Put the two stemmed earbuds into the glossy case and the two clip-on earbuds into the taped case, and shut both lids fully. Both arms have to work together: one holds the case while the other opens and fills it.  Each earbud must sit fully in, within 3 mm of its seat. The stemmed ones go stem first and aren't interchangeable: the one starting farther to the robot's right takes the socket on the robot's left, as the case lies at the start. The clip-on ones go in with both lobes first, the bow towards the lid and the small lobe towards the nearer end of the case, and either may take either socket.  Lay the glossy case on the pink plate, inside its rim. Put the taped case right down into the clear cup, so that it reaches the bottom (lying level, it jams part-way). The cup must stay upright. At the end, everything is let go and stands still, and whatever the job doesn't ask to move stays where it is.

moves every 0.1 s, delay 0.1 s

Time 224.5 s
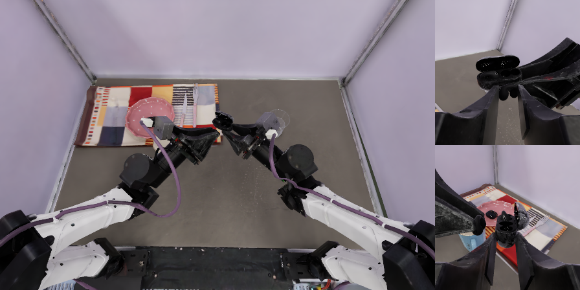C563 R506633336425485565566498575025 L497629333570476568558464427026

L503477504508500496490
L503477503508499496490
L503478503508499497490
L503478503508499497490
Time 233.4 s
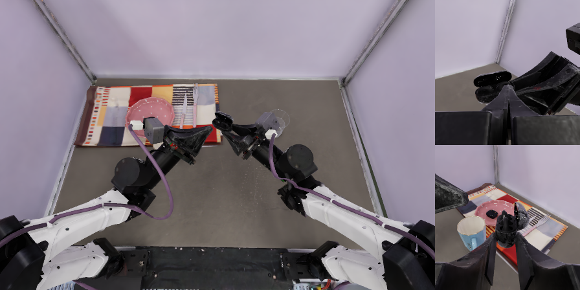C563 R506633336425485564565498576025 L495622330569466564557470423000

L505494515482502517500
L504499517479502520500
L504511516475502523500
L504519515473502525500
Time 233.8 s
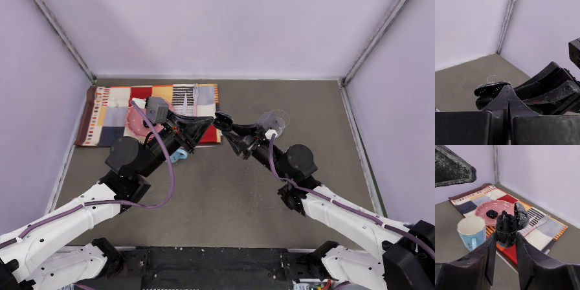C563 R506633336425485564565498576025 L497615334573482566559468426000

L502522513472503526500
L502525514472503527500
L501529513472503528500
L500529511472503528500
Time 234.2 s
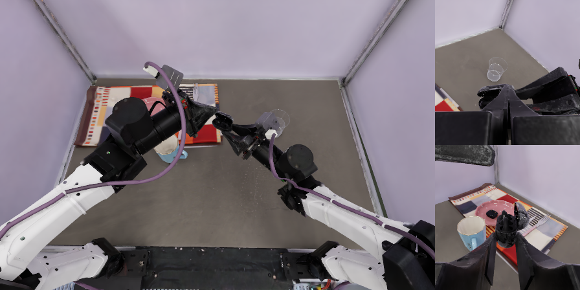C563 R506633336425485564565498576025 L499613339575509565563464431000

L501528510473504527500
L502526510473506526500
L505528511474508526500
L508529511474509526500
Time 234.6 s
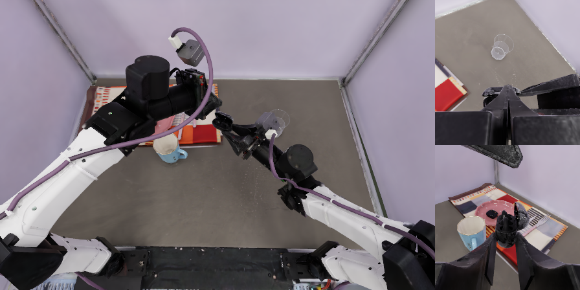C563 R506633336425485564565498576025 L503614346573537558569464437000

L508533506476509523500
L506535500477509521500
L501539488482507516500
L499538482487506512500
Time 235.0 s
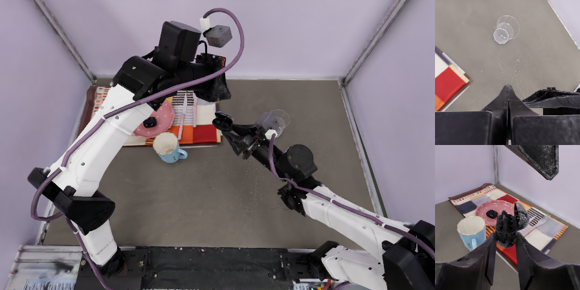C563 R506633336425485564565498576025 L509619353568558545571465439000

L495533479491504508500
L497519483496504505500
L498498487501503501500
R501498501 L498485490504503499500
